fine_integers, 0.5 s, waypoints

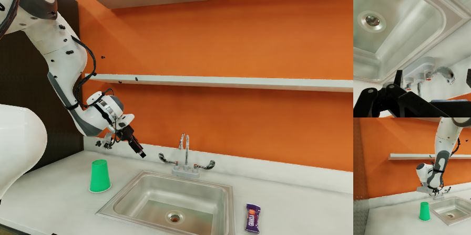R 626 14 248, 35 -50 -79, 81 58 -1, 88. Camera -100 -353 560, 95 27 -16, 28 -96 4
62648,1356,24827,11530,22480,-4030,8769

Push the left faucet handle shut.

done
